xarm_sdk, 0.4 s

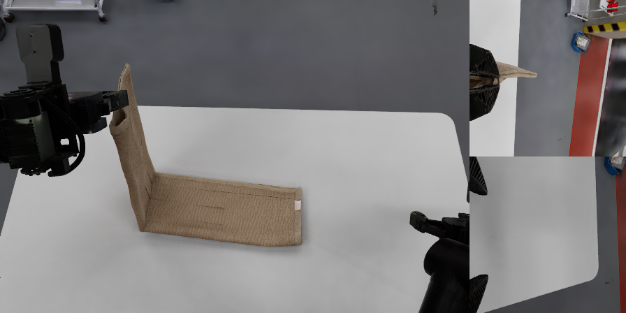R 524 -450 81, 63 1 -78, 0 -100 -1, 95. L 579 232 429, 70 -15 -69, -2 -98 19, 9. Camera 139 2 1080, 45 2 -89, 5 -100 0
right.set_servo_cartesian([524.0, -449.9, 81.5, -179.0, -39.0, -0.8])
right.set_gripper_position(850)
left.set_servo_cartesian([578.9, 232.2, 428.5, 164.3, -44.0, 9.6])
left.set_gripper_position(78)

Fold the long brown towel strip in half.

left.set_servo_cartesian([573.2, 117.7, 401.5, 160.5, -43.6, 11.7])
left.set_gripper_position(0)
